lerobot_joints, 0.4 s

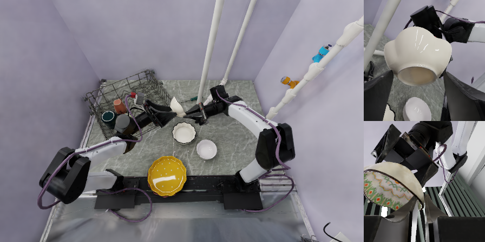R joints 20 93 69 -36 -76 107, 251 -27 283, -22 95 -21, -93 -27 -23, 8. L joints -28 74 28 65 31 -45, 270 37 291, 47 -84 28, -79 -27 55, 70. Camera -123 6 855, 52 -2 -86, -1 -100 2
{"right_j1.pos": 20.2, "right_j2.pos": 93.4, "right_j3.pos": 69.0, "right_j4.pos": -36.3, "right_j5.pos": -76.0, "right_j6.pos": 106.9, "right_grip.pos": 9, "left_j1.pos": -28.1, "left_j2.pos": 74.1, "left_j3.pos": 27.9, "left_j4.pos": 65.0, "left_j5.pos": 31.0, "left_j6.pos": -44.7, "left_grip.pos": 79}

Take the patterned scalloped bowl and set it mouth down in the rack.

{"right_j1.pos": 20.2, "right_j2.pos": 93.4, "right_j3.pos": 69.0, "right_j4.pos": -36.3, "right_j5.pos": -76.0, "right_j6.pos": 106.9, "right_grip.pos": 0, "left_j1.pos": -27.9, "left_j2.pos": 74.3, "left_j3.pos": 27.1, "left_j4.pos": 65.9, "left_j5.pos": 31.4, "left_j6.pos": -44.9, "left_grip.pos": 78}
